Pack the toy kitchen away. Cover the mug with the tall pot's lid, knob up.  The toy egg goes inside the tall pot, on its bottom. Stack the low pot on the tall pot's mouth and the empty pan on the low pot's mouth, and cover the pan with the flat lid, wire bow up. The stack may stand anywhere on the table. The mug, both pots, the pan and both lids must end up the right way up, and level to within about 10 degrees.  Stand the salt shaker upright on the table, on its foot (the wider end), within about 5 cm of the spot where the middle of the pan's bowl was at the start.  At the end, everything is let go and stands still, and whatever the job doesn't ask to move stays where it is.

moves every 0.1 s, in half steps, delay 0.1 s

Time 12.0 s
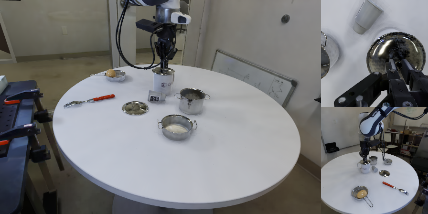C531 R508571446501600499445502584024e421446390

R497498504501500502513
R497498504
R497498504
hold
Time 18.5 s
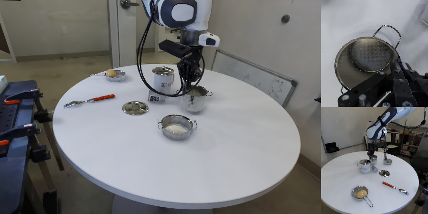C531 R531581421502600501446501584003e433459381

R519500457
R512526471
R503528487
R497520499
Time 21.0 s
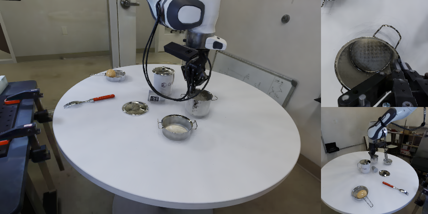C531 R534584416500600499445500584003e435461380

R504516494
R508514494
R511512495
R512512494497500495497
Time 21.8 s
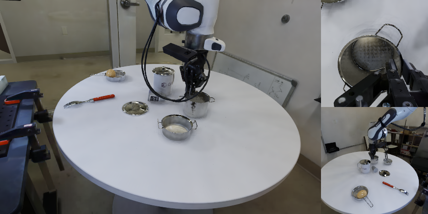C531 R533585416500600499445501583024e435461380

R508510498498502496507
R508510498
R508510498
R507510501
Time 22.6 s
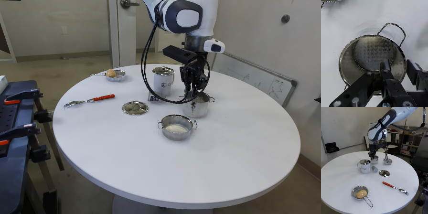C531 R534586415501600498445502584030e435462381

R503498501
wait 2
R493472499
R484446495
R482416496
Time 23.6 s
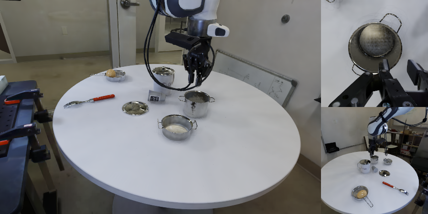C531 R535571418505600498442504582043e431454380

R336444592498436510540
R312460602500432509537
R305468601499430507528
R305478594500430504519
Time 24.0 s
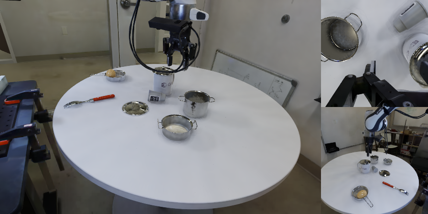C531 R514565436502600498420503561078e422444383

R310484589502432504510
R313492588502432504500
R317498586501434502500
R324508587503434501500
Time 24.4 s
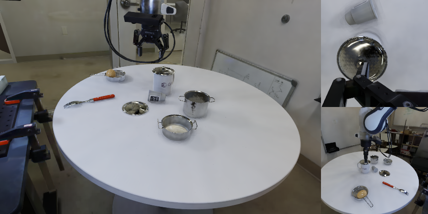C531 R487565454500600499405501532088e414437386

R327516588503434501500
R337530585503436501500
R345542583503438501500
R376560565503452501500
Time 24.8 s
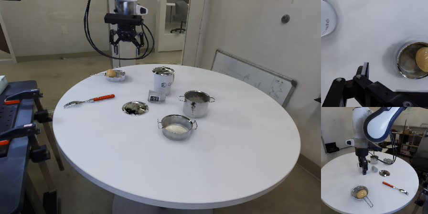C531 R461570469500600499400500502088e409436391

R406578550501466502500
R448586526501478502500
R480588510501488502500
R501560502502494499500
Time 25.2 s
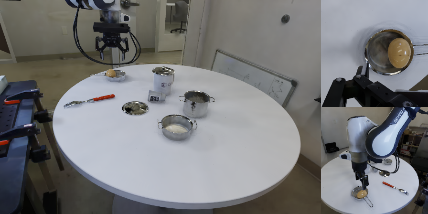C531 R448582475500600499401499488088e408439396

R510532502
R510508506
R506494508
R504492507
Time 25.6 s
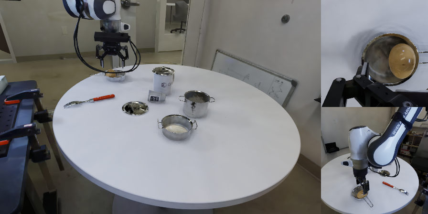C531 R449587475500600500401500487088e410443399

R502494504
R502496499
R500498496
R500498496
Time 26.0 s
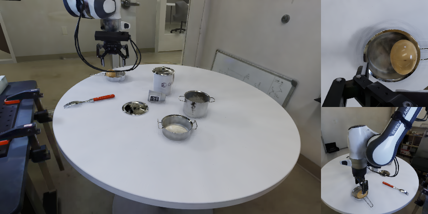C531 R450586476500600500401500487088e410443399

R500498496
R500498496
R498498496
R498498496
R498498496
R498498496
R498498496
R498514496501498502500
R498530496501496502500
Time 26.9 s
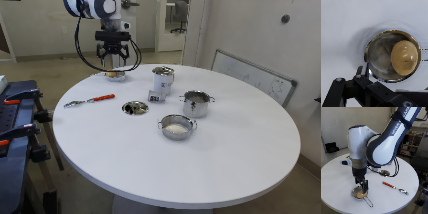C531 R450586476500600500401500486088e410443399

R499538498
R501546502
R502540504
R502530508
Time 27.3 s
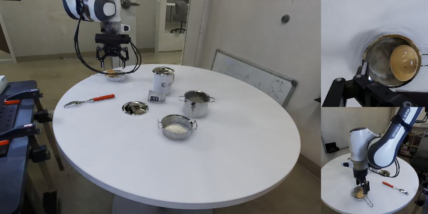C531 R449590474500600500401500485088e411444399

R503520510
R504514512
R504514512500500500463
R504514512500500500463
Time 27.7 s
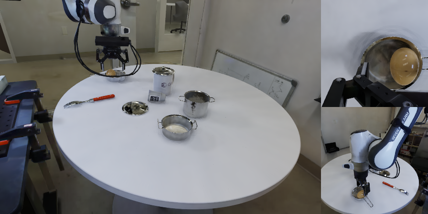C531 R449591474500600500401500485084e412445400

R504514512500500500466
R505512509500500500476
R505508506500502500485
R504504503500502500495
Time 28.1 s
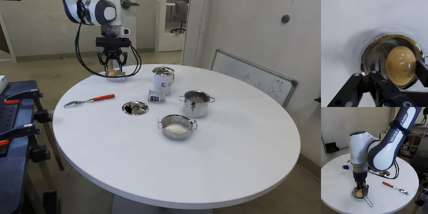C531 R449593475500600500401500484050e412446401

R503506501
R500512500
R497510499
R497506499
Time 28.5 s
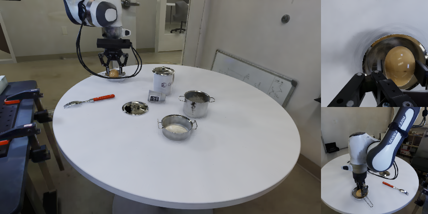C531 R450594476500600500401500485051e413447401

hold
hold
R499498498502500499460
R499500498500500500460
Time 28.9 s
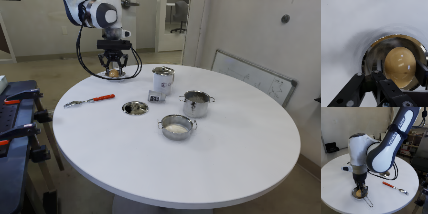C531 R450595476500600500401500484047e413448402

R498500496500502500460
R496500497500502500460
R496500496500502500460
R496500496500502500460
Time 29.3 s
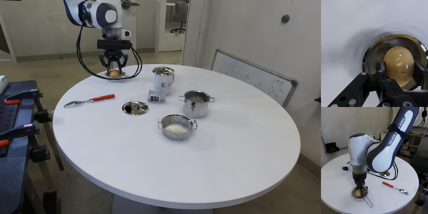C531 R450595476500600500401500484042e413448402

R496500496
R496500496
R496500496
R496500496
R496500496
R496500496
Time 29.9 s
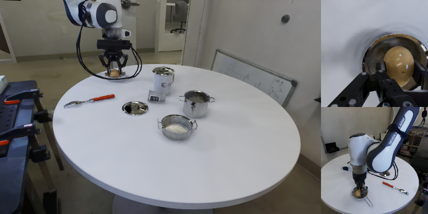C531 R450595476500600500401500485042e413448402

R497500495
R497500495
R497500495
R497500495
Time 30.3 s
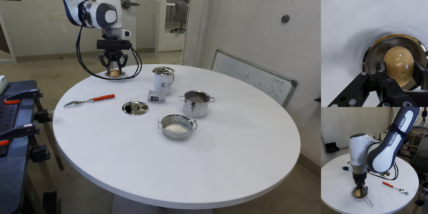C531 R450595476500600501401500485042e413448401

R497500495
R498500496
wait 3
R495476491
R490450485
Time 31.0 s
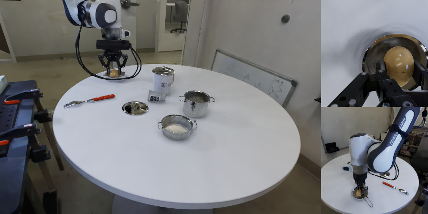C531 R449594475500600500401500485042e412447401

R492416484
R499386489
R529362478500518500490
R555352463501534502490
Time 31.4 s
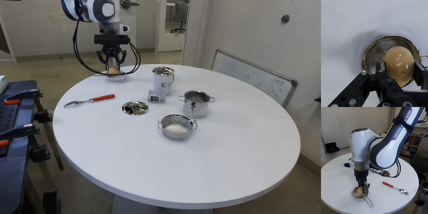C531 R450585474501600500401501487042e409441397

R594364437500550504490
R619382420500560504490
R635408403502566504490
R641428397502568504490
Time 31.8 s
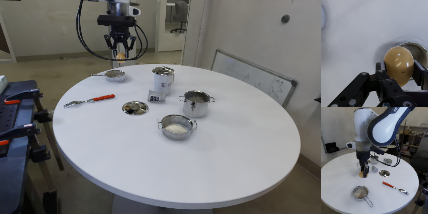C531 R466567462502600499401502515042e407433388

R644444398502568504490
R644454403503568505490
R645462406504566504490
R649470409504566504490
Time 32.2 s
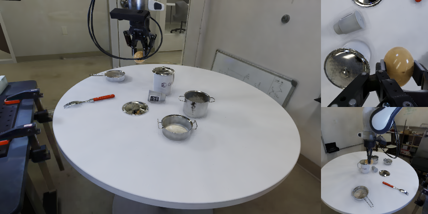C531 R488561443502600499413503549042e410431381

R653482412504564504490
R656492414504564504490
R659506415504564504490
R662514416504564504490
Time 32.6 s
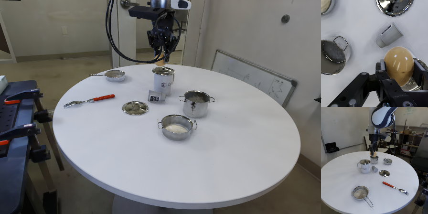C531 R510558424503600498434503575042e416435378

R659528420504562504490
R654536424504560504490
R633550444504546504490
R613558461505534506490
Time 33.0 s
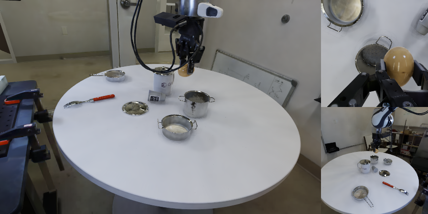C531 R530562408502600497460503592042e426445376

R575566489507518505490
R549570509506508504490
R530548519506504504490
R521526523505502502490
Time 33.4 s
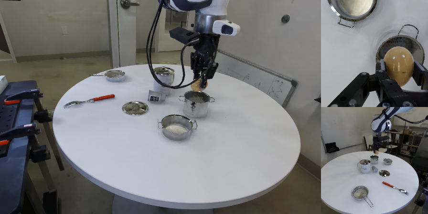C531 R537573403500600497468503595042e433454376

R521506523507500501490
R518496522507500501490
R515494521507500501490
R512496519507500501490
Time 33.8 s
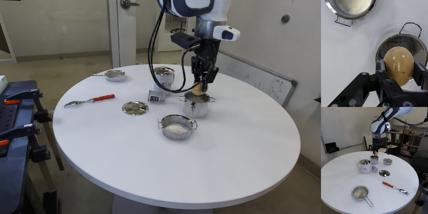C531 R539573404501600497468503595042e434457377

R508500516505500502490
R503502510
R500504504
hold
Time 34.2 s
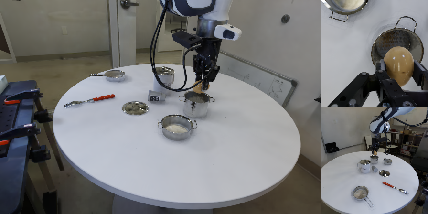C531 R540573407501600499469501595042e435458377

hold
R500498496
R499498498
R499498498
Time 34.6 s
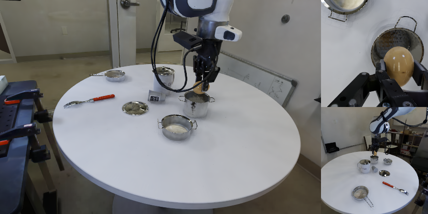C531 R540574406500600500469500595042e435458377

hold
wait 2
R491504505
R484510508
R484518508
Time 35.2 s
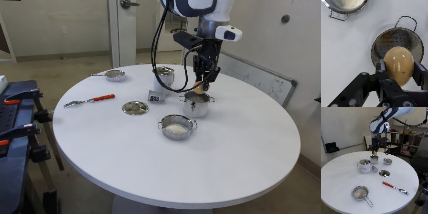C531 R540574407500600500468500595042e435458377

R487524505
R492520502
R497514499
R500510500
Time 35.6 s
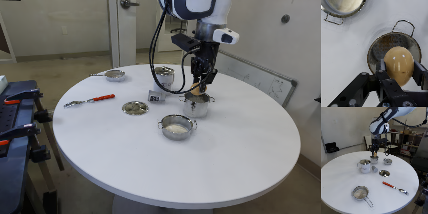C531 R538576407498600500468500595042e435459377

R501506502
R503504501
hold
R500522500
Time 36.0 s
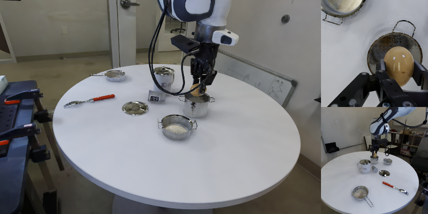C531 R538577407500600500468500595042e435459377

R498542501
R499556498
R502564499
R504560498
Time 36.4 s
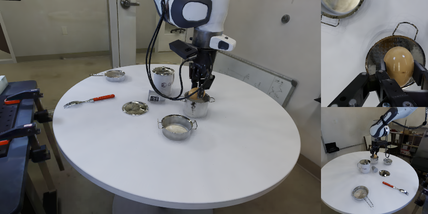C531 R537583407500600500467500595042e436461377

R506550499
R510538502
R513528503
R515516504
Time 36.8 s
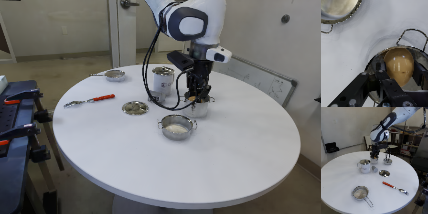C531 R536590407500600500467500595042e438465378

R515506504
R515502504
R513500503
R513500503500502500514
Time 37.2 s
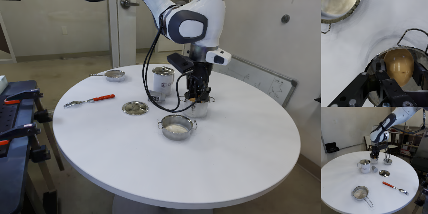C531 R537591407500600500467500595042e438466378

R512500501500502500509
R510500502500502500509
R504500500
R501502497
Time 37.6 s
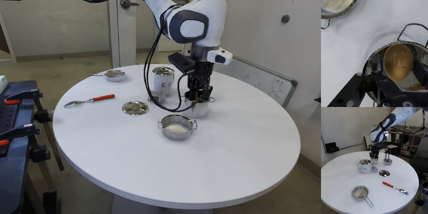C531 R538591408501600500468500595050e438467378

hold
R498500496
R496498497
R496498497
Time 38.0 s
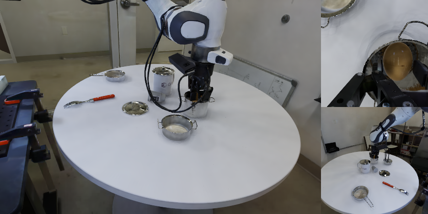C531 R539591408501600500468500595050e438467378

R496498497
R496498497
hold
hold
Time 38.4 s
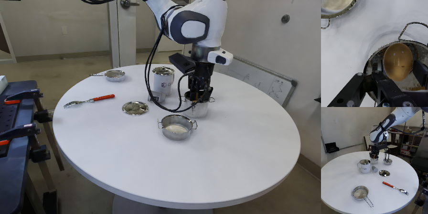C531 R538591407500600500468500595050e438466378

hold
R489474496
R481448494
R479422495
R479400493
R470394486499498503484
R462398479499498503484
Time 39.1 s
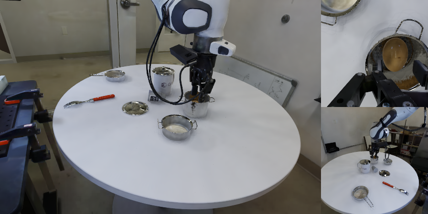C531 R539580407501600500469500595047e436460377

R430418450498498501488
R402438422
R373476396
R363502383
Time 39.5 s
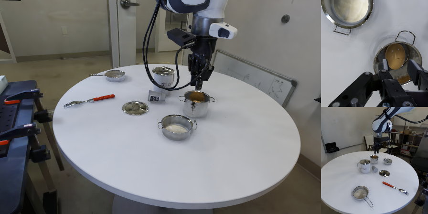C531 R531571400498600500470500596035e430449374

R376532401501494497500
R396552423502494495500
R430560459502492495500
R459562485502492495500
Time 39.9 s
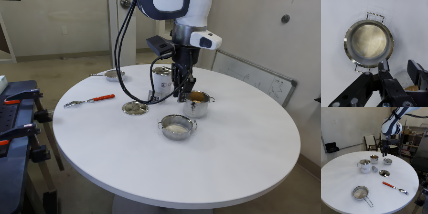C531 R516578385497600499471500596035e426441369

R482540500504492494500
R496522506503494492500
R505508509503494492500
R505502509504494494500
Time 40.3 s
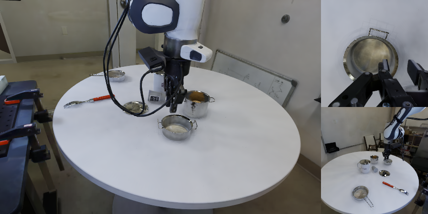C531 R513583384497600499471501596035e426442369

R505500509504494494500
R505500509504494494500
R502500508504494494500
R498500505
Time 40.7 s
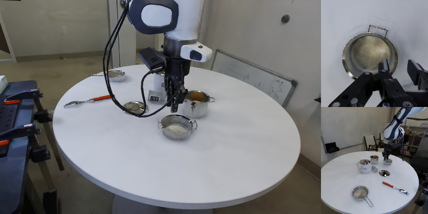C531 R514583385499600499469500595035e427442369

R496500502
R497496499
R498494496
R499494498
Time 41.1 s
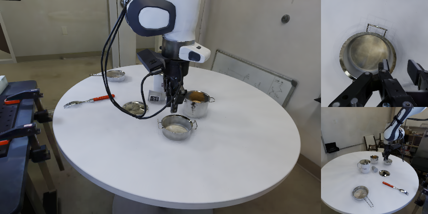C531 R514584386500600500468500595035e426442369

R497494499
R498496501
R496498502
hold
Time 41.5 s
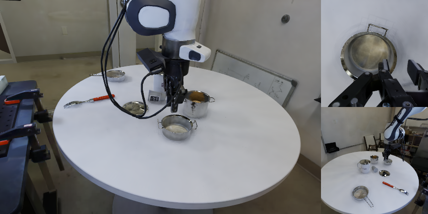C531 R514583386501600500468500595035e426442369

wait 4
R504518498
R506536499
R506550499
R509560500
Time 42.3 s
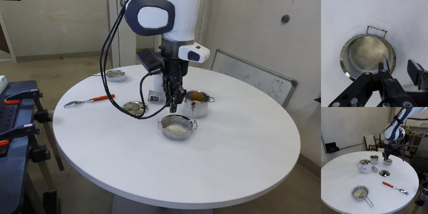C531 R513585385500600500468500595035e427442369

R511560499
R514554502
R517540503
R520526503
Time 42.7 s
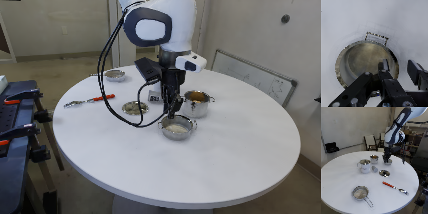C531 R512591385500600500468500595035e429445369

R520518503
R520514503
R518514504
R514514502
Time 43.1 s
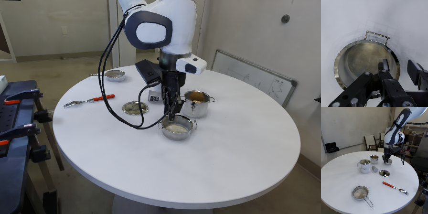C531 R513592385500600500468500595035e430447369

R510512502500500500466
R504510500498500501466
R503504501500500500469
R500500500500500500479
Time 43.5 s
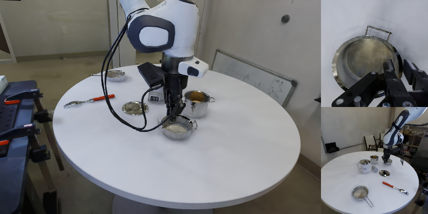C531 R515594385500600500468500595012e431448370

R498496501500500500488
R497496499
R493498499
R493498499
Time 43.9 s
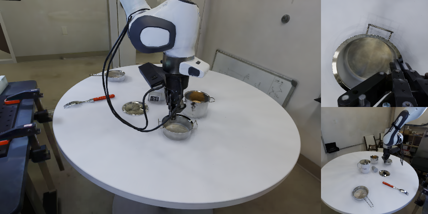C531 R515594386501600500468500595003e431449370

R493498499
R493498499
R493498499
R493498499
R493498499
R493498499
R493500499
R493500499
R496500500
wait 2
